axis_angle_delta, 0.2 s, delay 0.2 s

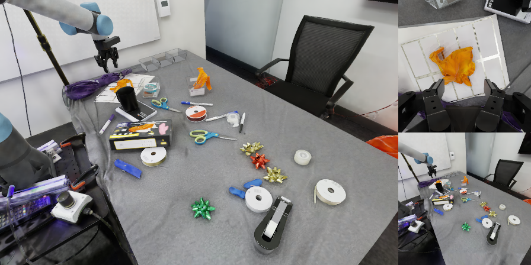R 462 428 148, 0 -1 -100, -86 -51 1, 60. Camera 271 -718 617, 39 62 -68, 82 -57 -5

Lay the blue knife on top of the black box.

position: -4.4 -16.0 2.9; rotation: 0.14 -0.04 -0.99 1.9; gripper: 6.0
